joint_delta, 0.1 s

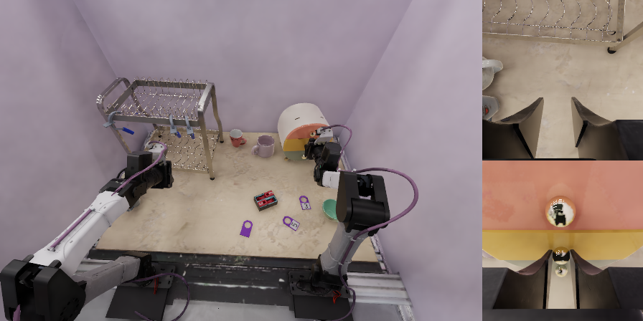R joints -8 110 58 43 -13 -2, 542 -336 149, 98 10 -14, 10 -99 0, 24. L joints -7 64 48 -25 -5 -4, 318 277 167, 75 -1 -66, -1 -100 0, 38. Camera -91 -47 801, 63 4 -78, 4 -100 -1

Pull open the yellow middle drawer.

R483433406526485500493 L500500500500500500499
